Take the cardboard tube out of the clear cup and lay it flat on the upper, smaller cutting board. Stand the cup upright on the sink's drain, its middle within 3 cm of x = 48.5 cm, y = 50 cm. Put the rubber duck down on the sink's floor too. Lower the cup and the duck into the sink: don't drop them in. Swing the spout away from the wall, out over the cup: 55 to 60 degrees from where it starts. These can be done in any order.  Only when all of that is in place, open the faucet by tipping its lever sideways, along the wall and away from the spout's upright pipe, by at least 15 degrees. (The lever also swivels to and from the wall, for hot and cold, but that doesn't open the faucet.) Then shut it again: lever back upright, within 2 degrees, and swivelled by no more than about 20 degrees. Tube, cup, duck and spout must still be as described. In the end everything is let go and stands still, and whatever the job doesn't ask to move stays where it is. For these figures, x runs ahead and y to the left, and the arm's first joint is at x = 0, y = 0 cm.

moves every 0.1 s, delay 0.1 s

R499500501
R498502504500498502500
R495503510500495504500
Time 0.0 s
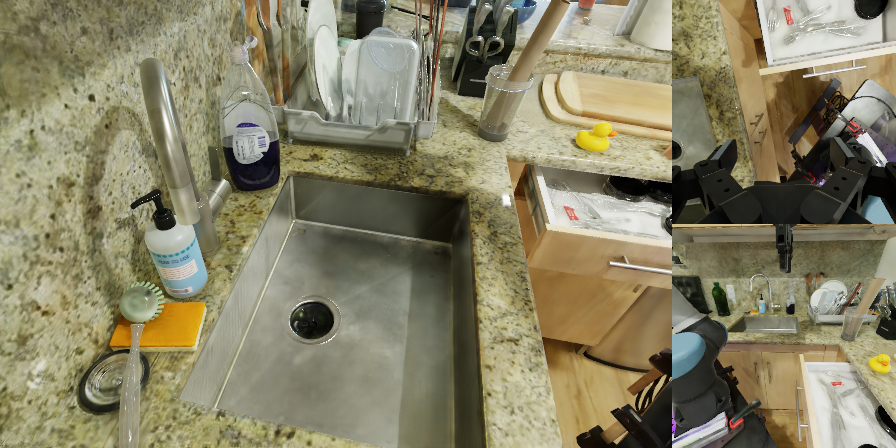C543 R624550382501600503595500468085

R491506516499491506500
R488508524499487509500
R484510531500484511500
R482511538501481514500
R480513545502478517500
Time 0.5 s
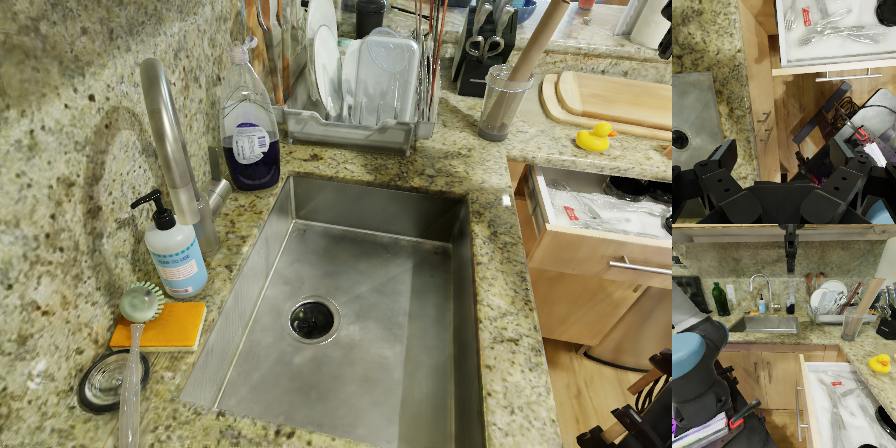C543 R620552389492600502598508480085

R478514551503475519500
R478515557505473521500
R478515563508471522500
R480515567511470524500
R482515571514469525500
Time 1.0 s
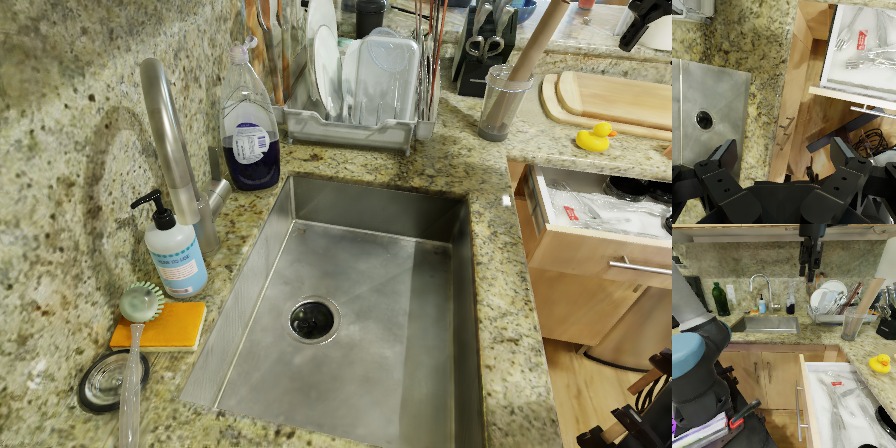C543 R614557405471596501595529507085

R485514574518469525500
R488514576521470525500
R492513578524471525500
R496512578526472525500
R501511578529474524500
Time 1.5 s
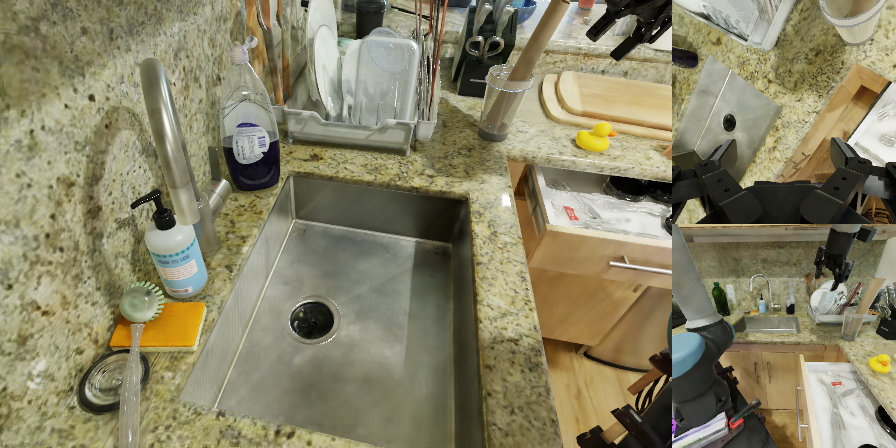C543 R609561428446584506577547543085

R505511577531476523500
R510510575533478522500
R514510572534480520500
R517509568534483518500
R520508563534486517500
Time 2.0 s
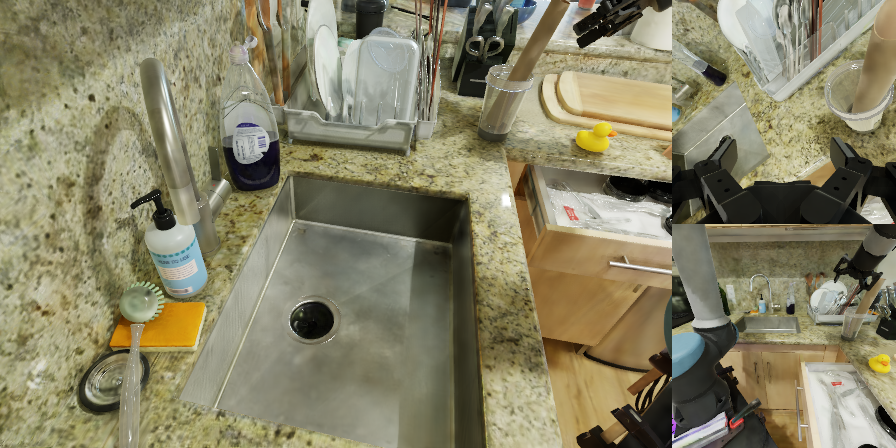C543 R611563450425565515551542574085

R522507558533488515500
R523507552531491513500
R523506546528493511500
R522506540525495509500
R520505533522496508500
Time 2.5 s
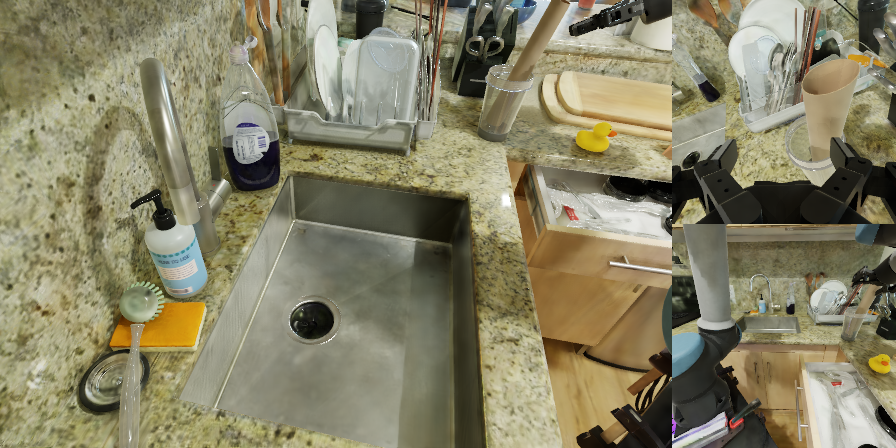C543 R617565466415547524538522590085

R517505526518497506500
R512504518513498504500
R508503512508499503500
R505502507504499501500
R503502504
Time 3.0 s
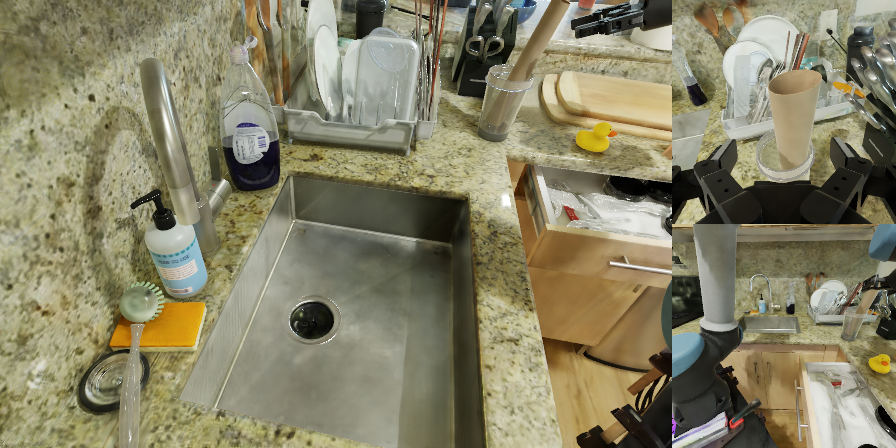C543 R621566473412539528534510593085

R502501502
R501501501
hold
hold
hold
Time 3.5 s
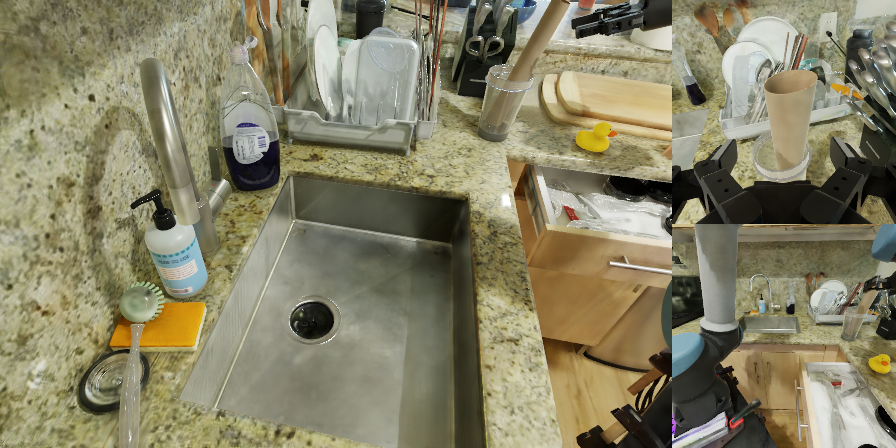C543 R621566473412538528534509594085

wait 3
R496504502
R492507505
R488511507
R485513508500500501500
R484513508
R484513507
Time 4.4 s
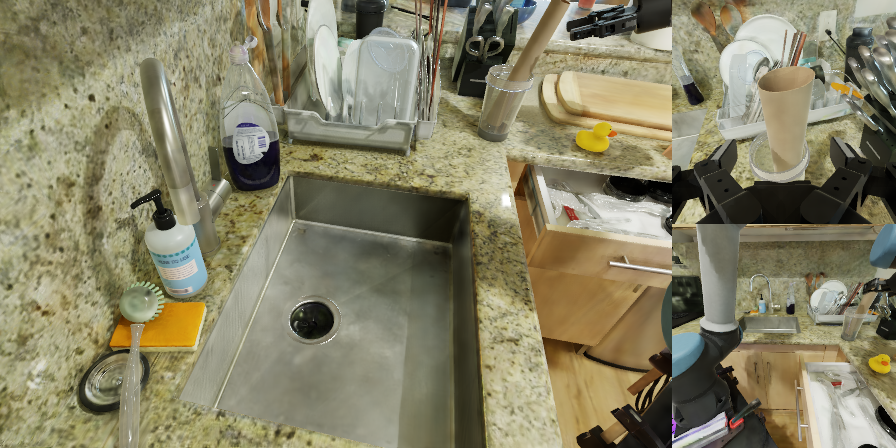C543 R619569475412538528534509593085

R485511506
R486510505
R486509505
R487508504
R487507504
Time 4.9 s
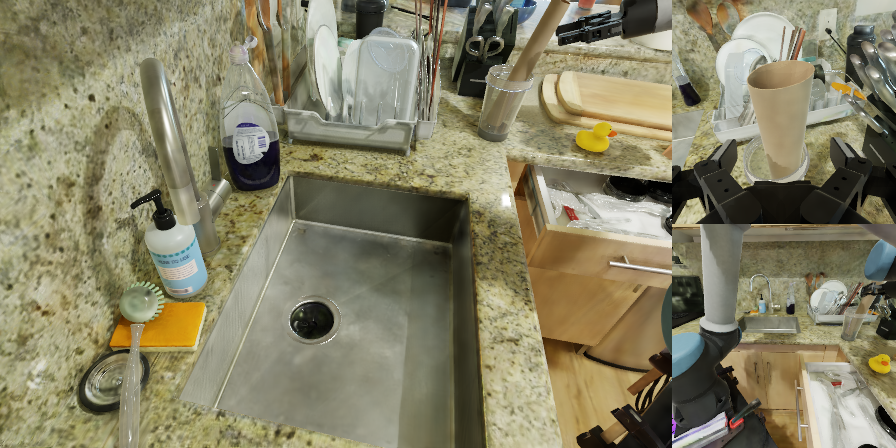C543 R615571477412538529534509593085

R488506503
R489505502
R490505502
R491504502
R491504501
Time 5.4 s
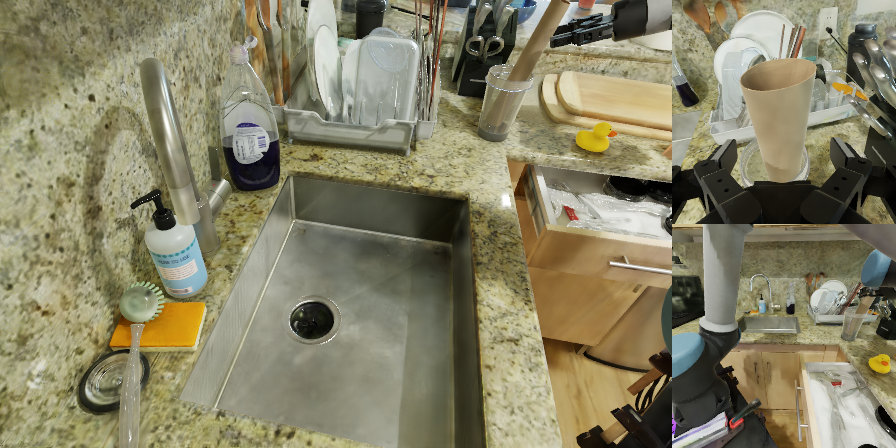C543 R613573478412538529534509593085

R492504501
R492504501
R493504501
R493503501
R494503500
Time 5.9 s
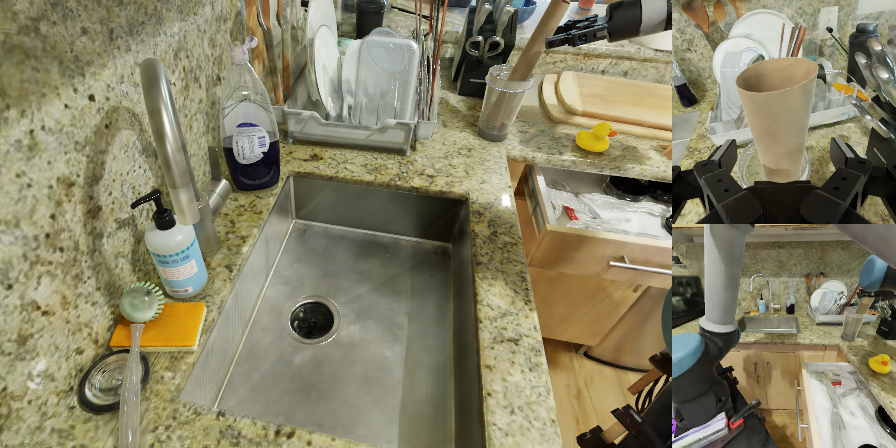C543 R611574479412538529534509593085

R494503500
R494503500
R494503500
R494503500
R494503500
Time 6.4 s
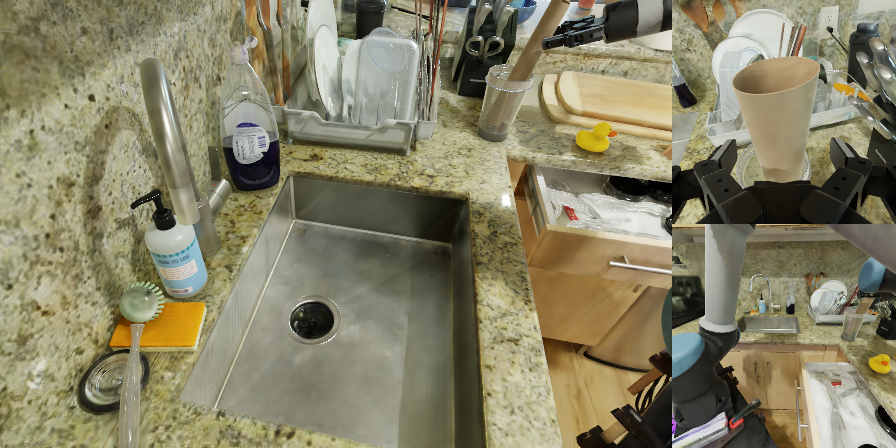C543 R610574479412538529534509593085

R494503500
R495503500
R495503500
R496503500
R496503500
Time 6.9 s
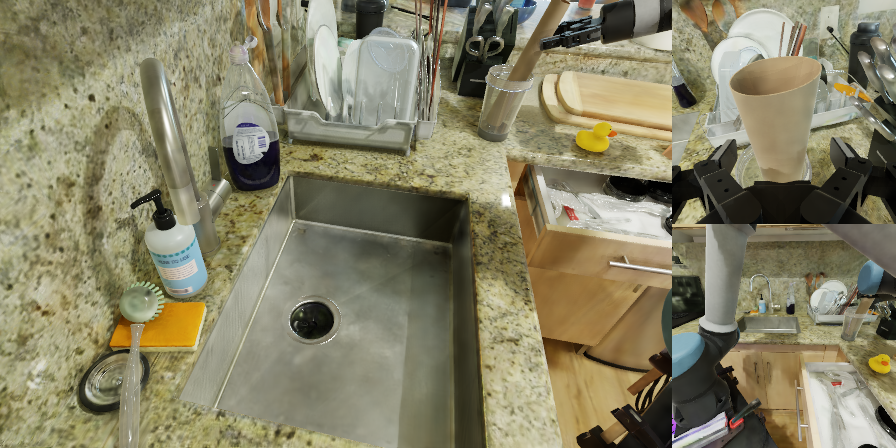C543 R609575480412538529534509593085

R497502499
R497502499
R498501499
R498501499
R498501499
R498501499
hold
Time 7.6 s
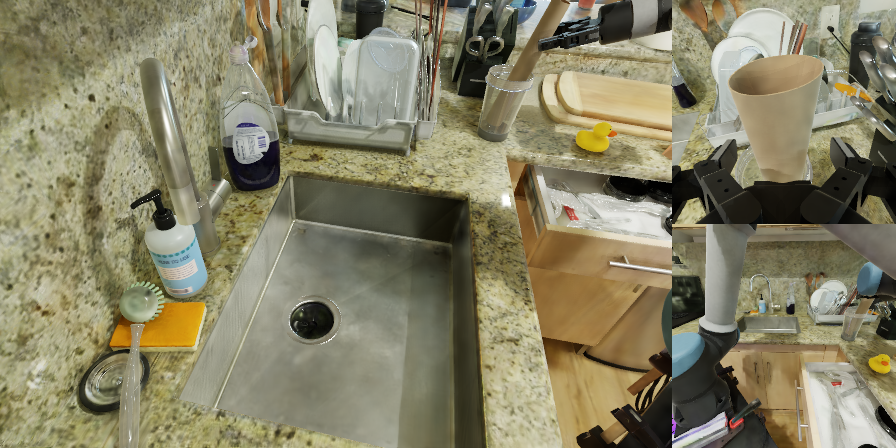C543 R608575480412538528534509594085

hold
hold
hold
hold
R501500500501500500460
R501500500501500500460
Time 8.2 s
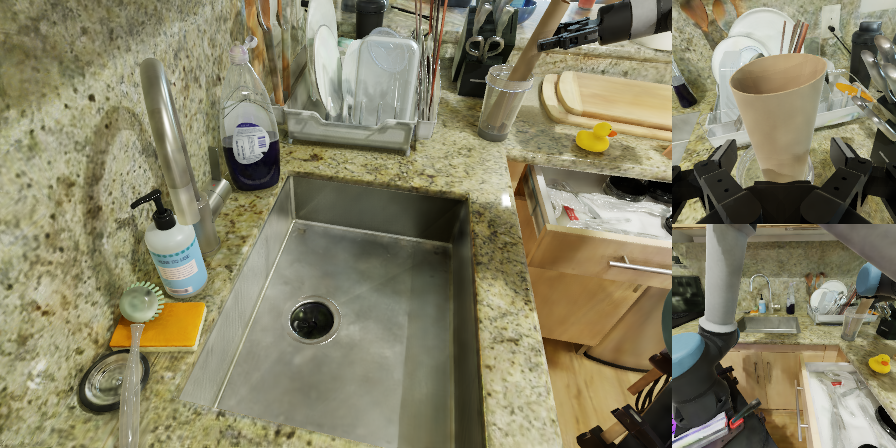C543 R608575479412538528534510594085

R501500500501500500460
hold
R501500501500500500460
R501500501500501500460
R501500501500501500460
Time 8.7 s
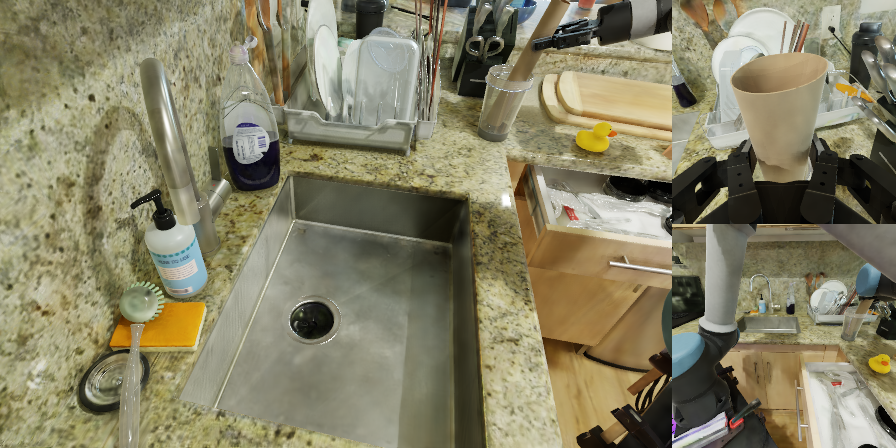C543 R608575479412538528534509594045

R501499501500500500460
R500500500500500500460
R500500500500500500460
R500500500500500500460
hold
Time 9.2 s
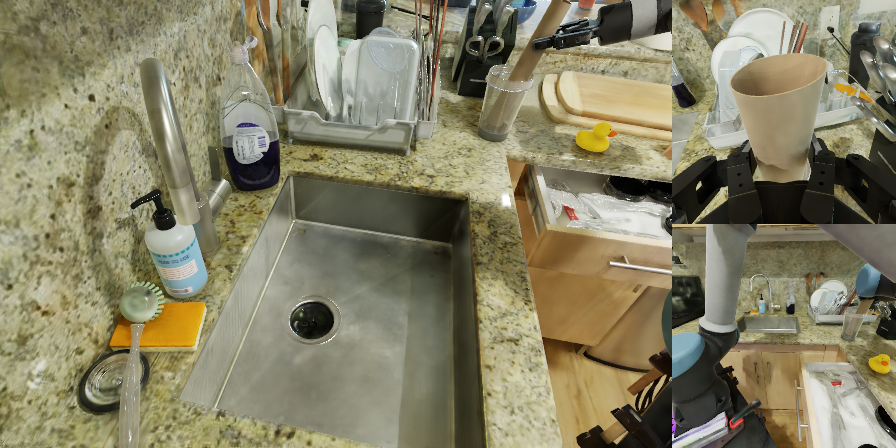C543 R608575479412537529534509593042

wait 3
R500487500
R500473500
R500451500
R500431500
R500417499
R500408499
R499427499
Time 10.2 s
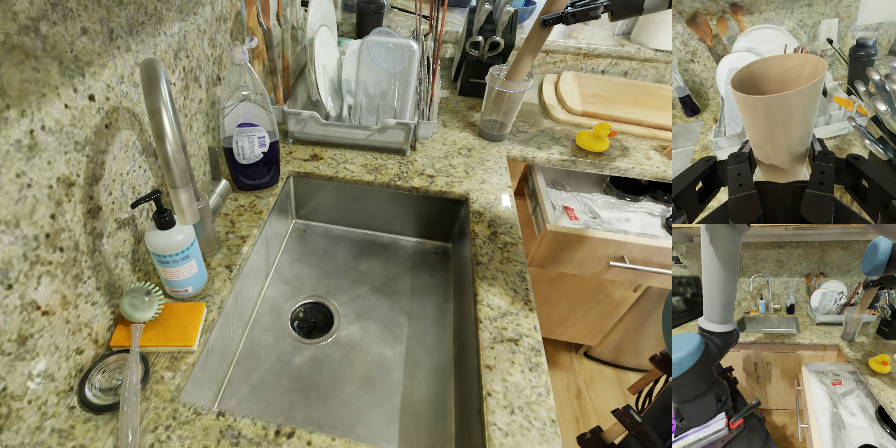C543 R608559480412537529534509593042

R505426500500500497490
R511425501500499495490
R525423503499498489490
R537421506498497484490
R533438504499497486490
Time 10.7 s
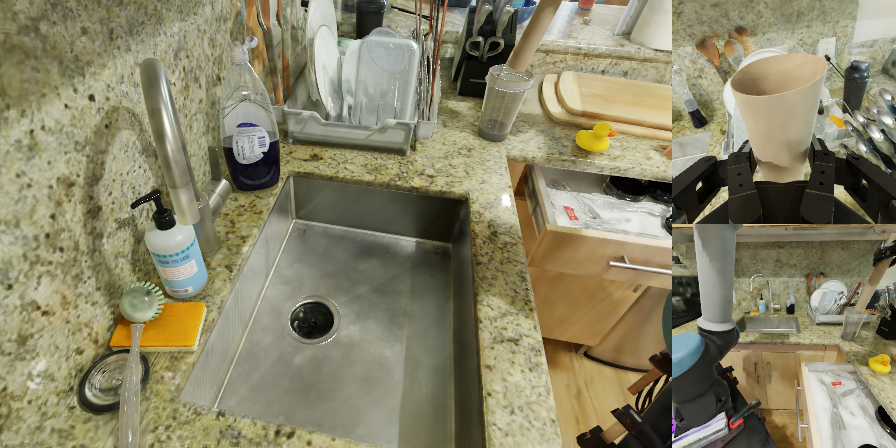C543 R612537481414543528534508594042

R540441505498497484490
R545442506498496482490
R537455505498497485490
R527468503499498489490
R516481501499498493490
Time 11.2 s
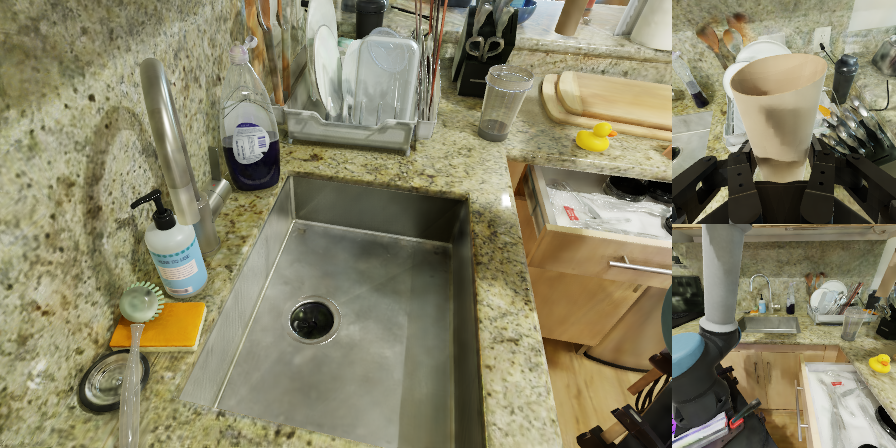C543 R624520483421557524532505595042

R508491500500499497490
R503495500
R501498500
hold
hold
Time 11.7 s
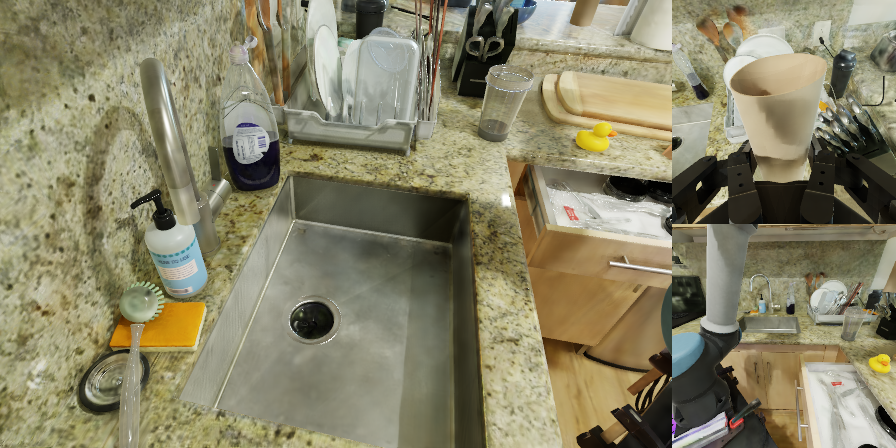C543 R626518483423559523531504595042

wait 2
R501503501499500499490
R504511503499500496490
R509524507498499492490
R515539512496498488490
R522555518495497483490
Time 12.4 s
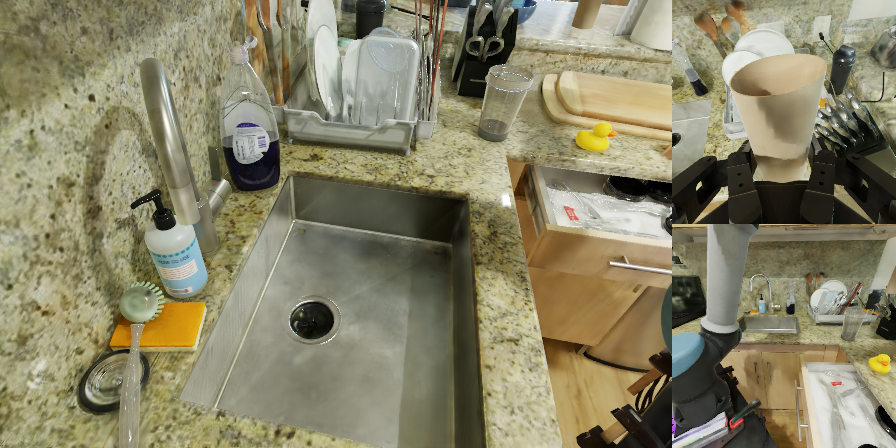C543 R627521484425562522531504595042

R529570523494496478490
R537583527493495473490
R545593530492495468490
R553601533491494464490
R560605535491494461490
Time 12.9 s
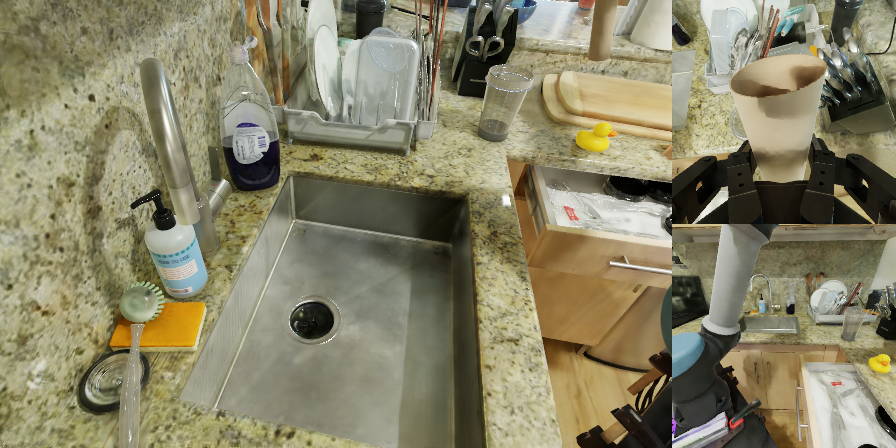C543 R638545492444581514528503596042

R566607537491493459490
R571606538491493457490
R574602538491493456490
R576597537491494456490
R575589537491494456490
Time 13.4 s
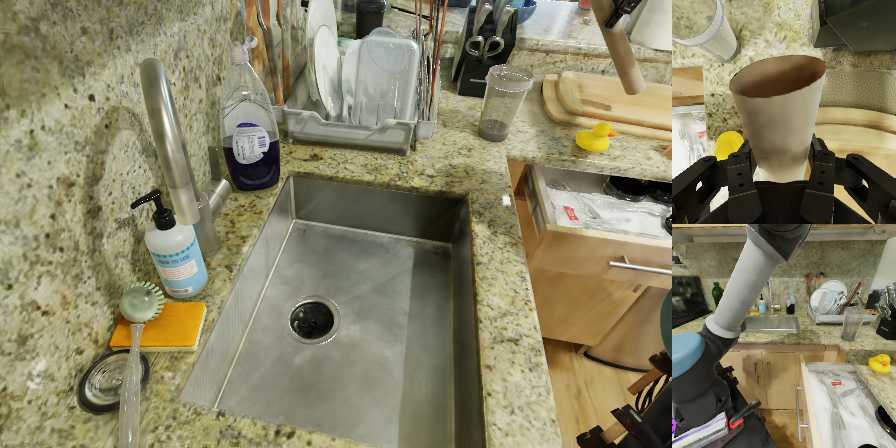C543 R659577503483599503522501598042

R573580535492494456490
R568571534492494457490
R563561532493494459490
R556552529494495462490
R549543526495495465490
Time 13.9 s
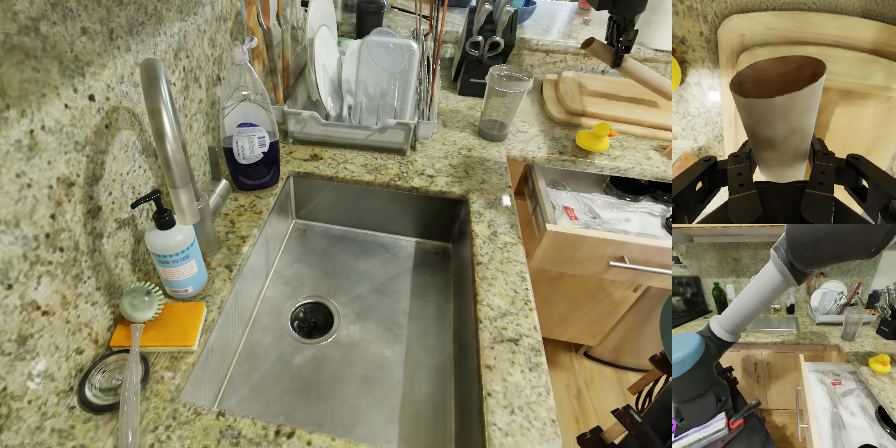C543 R681600513528596495516501599042

R541535523496496469490
R532528519497497474490
R524521515497497479490
R516514511498498485490
R509509508499499490490
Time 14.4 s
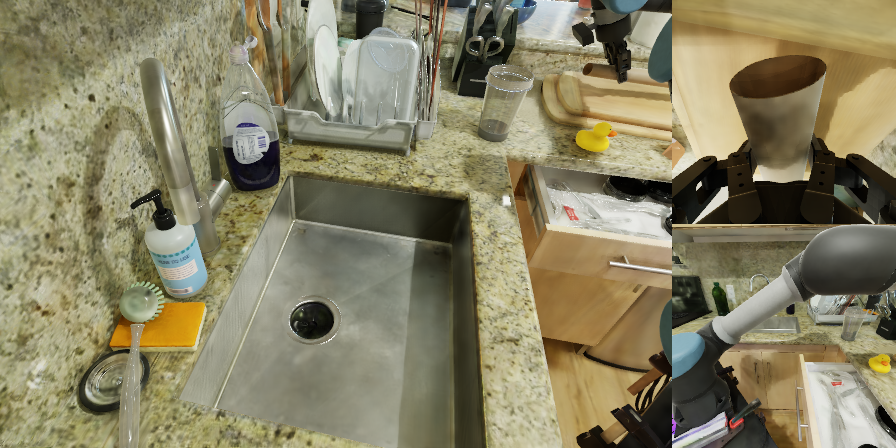C543 R692609519554584493513500599042

R504505505499499494490
R501503503
R499501502
hold
hold
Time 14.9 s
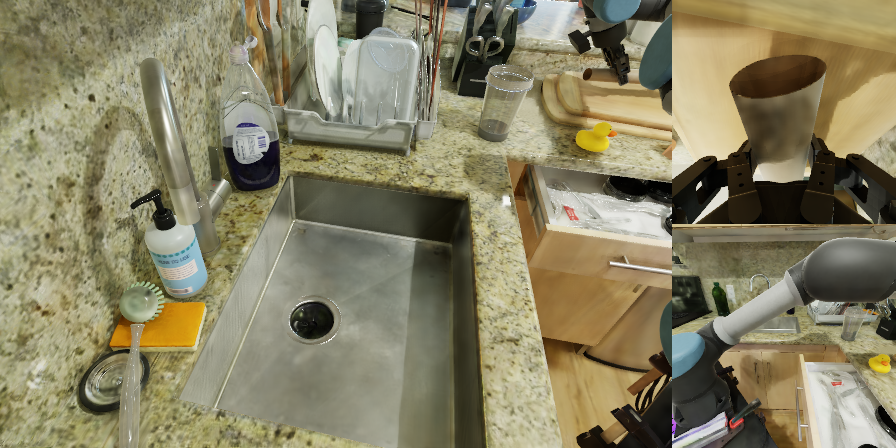C543 R693610520558581492512500599042

hold
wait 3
R501504499
R501506499
R501509500
R501510500
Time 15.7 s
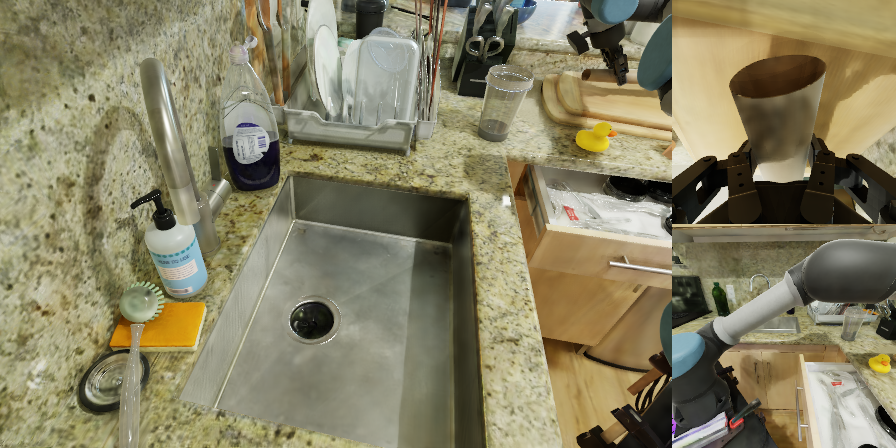C543 R693611520558581493512500599042

R501510500
R501510500
R501510499
R501510499
R501509499
